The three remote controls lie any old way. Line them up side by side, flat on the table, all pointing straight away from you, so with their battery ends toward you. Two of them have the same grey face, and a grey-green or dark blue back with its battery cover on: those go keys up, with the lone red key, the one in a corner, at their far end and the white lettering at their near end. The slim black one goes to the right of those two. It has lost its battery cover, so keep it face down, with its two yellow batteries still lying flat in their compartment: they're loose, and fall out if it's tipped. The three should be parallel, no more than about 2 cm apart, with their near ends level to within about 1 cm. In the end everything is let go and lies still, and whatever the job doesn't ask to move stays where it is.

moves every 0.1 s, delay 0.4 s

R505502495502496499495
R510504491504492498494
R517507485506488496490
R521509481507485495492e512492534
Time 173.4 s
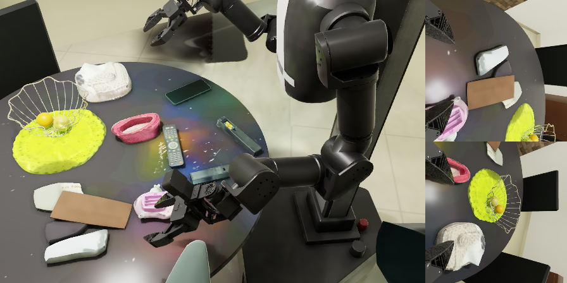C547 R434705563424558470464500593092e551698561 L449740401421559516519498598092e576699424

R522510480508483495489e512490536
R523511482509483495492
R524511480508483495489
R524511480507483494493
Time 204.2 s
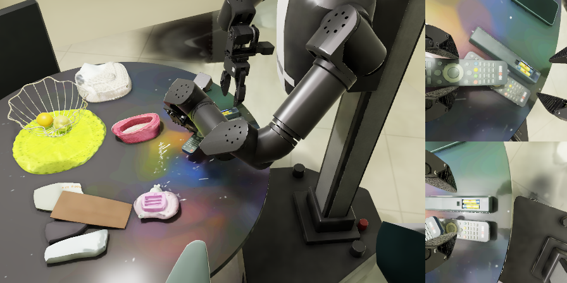C547 R510748531487598486547494412069e549667609 L489756500528590535577501437047e517673408

L529500503499518500490e500504507
L527502503500516500490
L521502502500512500490
L513507500499507500490
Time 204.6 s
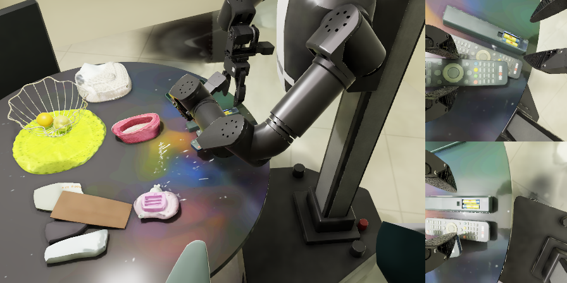C547 R510748531487598486547494412069e549667609 L499756500534590526560500420047e515672409

L507511500500504501490
L506513500500503500490
L506511499499503500490
L504508500
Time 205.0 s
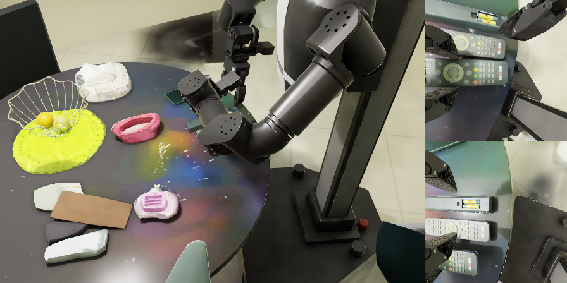C547 R510748531487598486547494412069e549667609 L507757501538590520545500411047e515673412

L503508500
L502509500
L502509499
L502509499
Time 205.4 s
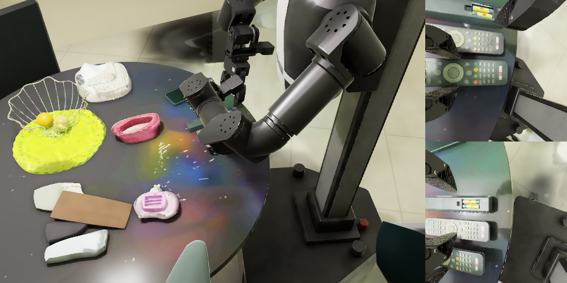C547 R510748531487598486547494412069e549667609 L509760501538591518542500409047e515674413

L501507499
L501504500
L501502500
L501502500
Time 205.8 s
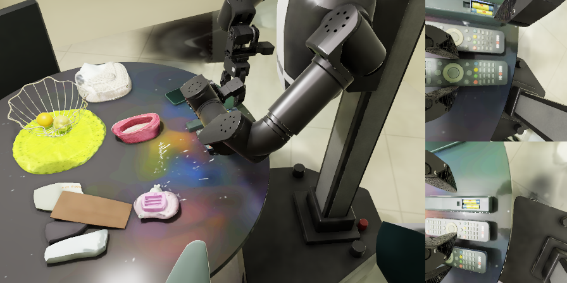C547 R510748531487598486547494412069e549667609 L509763501538591518542500409047e516675414

L501502500
L501502500
hold
hold
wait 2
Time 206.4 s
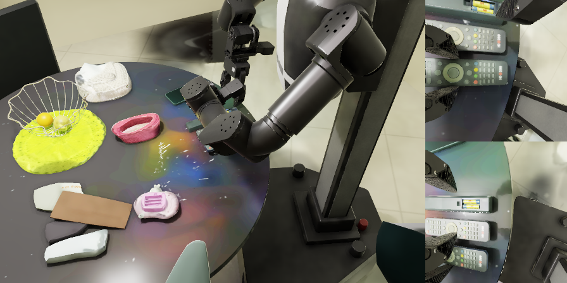C547 R510748531487598486547494412069e549667609 L509764501538591518542500409047e516675415

L499502500
L497504500
L498505499
L499504499
L500502500500500500514
L500500500
L501499499
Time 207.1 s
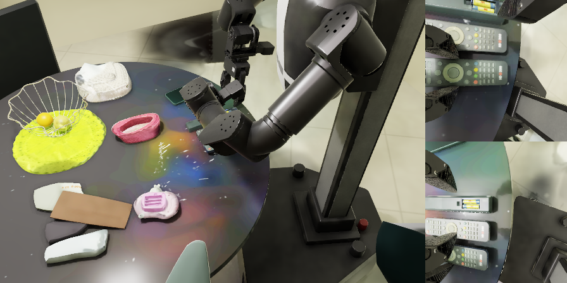C547 R510748531487598486547494412069e549667609 L508765501538591518542500409047e516675415

L501498499500500500496
L500495499500500500493
L499491499500500500494
L498484500
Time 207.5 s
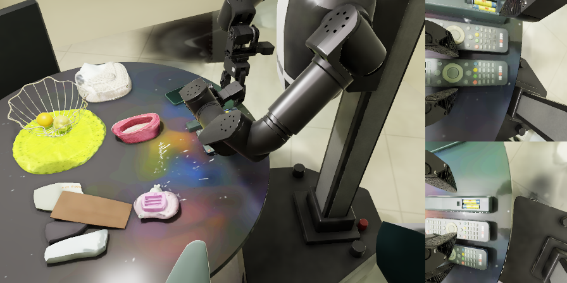C547 R510748531487598486547494412069e549667609 L509765501538591518542500409059e516675415

L498479500
L498469500500500500515
L498462500500499500515
L497466501501499501526
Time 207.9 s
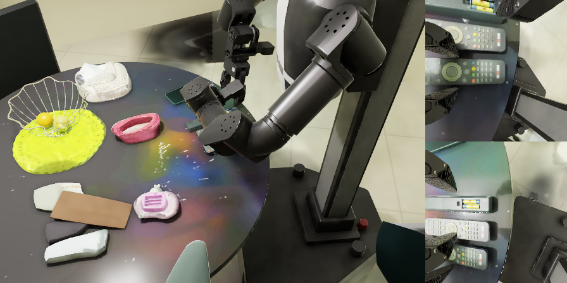C547 R510748531487598486547494412069e549667609 L509762501539591517542500409052e515674414

L498473501501500501519
L499486500500500500512
L498495500
hold
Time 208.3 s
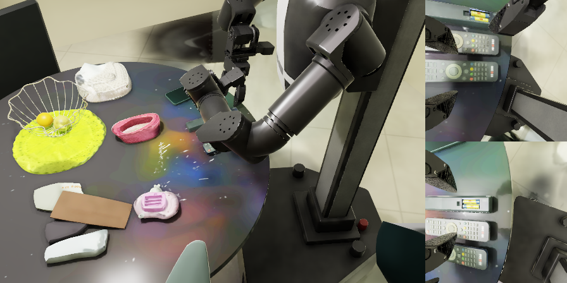C547 R510748531487598486547494412069e549667609 L509750501538591518542500409069e514672411

hold
hold
hold
hold
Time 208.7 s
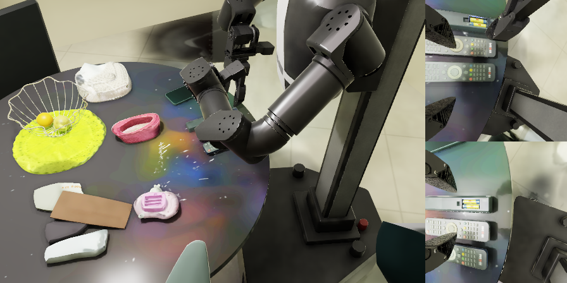C547 R510748531487598486547494412069e549667609 L509746501538591518542500409081e514670410

hold
hold
hold
hold
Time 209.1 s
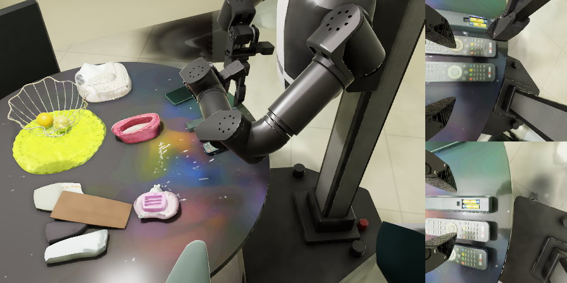C547 R510748531487598486547494412069e549667609 L509746501538591518542500409081e514670410

hold
hold
hold
hold
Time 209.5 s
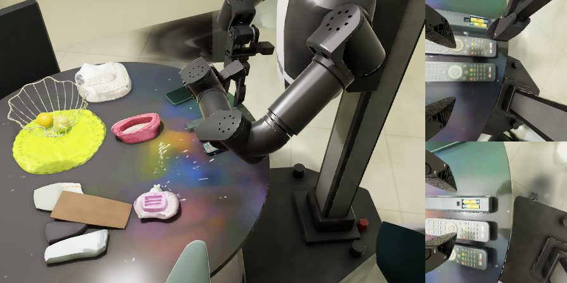C547 R510748531487598486547494412069e549667609 L509746501538591518542500409081e514670410

done
